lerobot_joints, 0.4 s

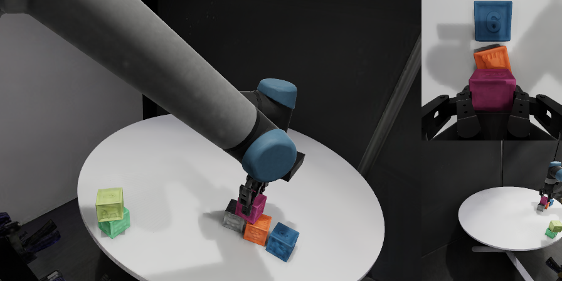R joints -217 -56 93 -127 -90 53, 599 -283 90, 0 0 -100, -100 0 0, 45. Camera 115 -449 515, 75 47 -47, 58 -81 10
{"j1.pos": -216.9, "j2.pos": -56.0, "j3.pos": 93.4, "j4.pos": -127.3, "j5.pos": -90.2, "j6.pos": 52.9, "grip.pos": 53}

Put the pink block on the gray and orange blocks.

{"j1.pos": -217.0, "j2.pos": -55.9, "j3.pos": 93.7, "j4.pos": -127.6, "j5.pos": -90.2, "j6.pos": 52.9, "grip.pos": 16}
